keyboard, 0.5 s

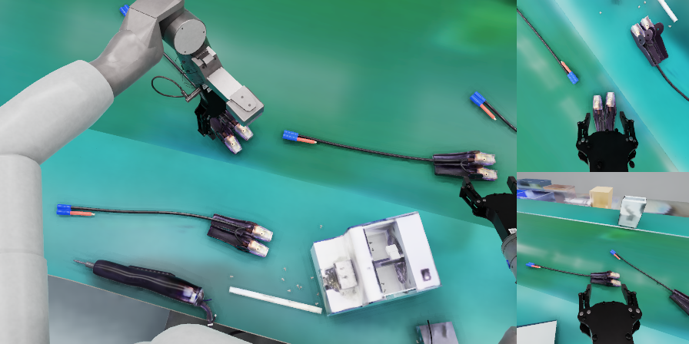R 398 947 273, -2 57 82, 100 0 3, 70. L -62 1027 422, 22 94 -26, -75 -1 -66, 70. Camera 1061, 0 95 30, 100 0 0

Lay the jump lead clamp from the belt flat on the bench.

L> d1 f10 x34
